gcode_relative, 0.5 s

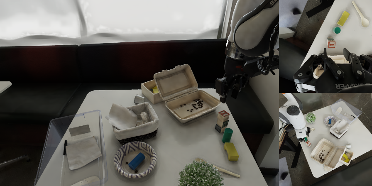R 392 -147 167, 0 2 -100, 43 90 2, 55. Camera 275 467 581, 56 -61 -56, -77 -64 -8

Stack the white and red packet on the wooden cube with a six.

M2
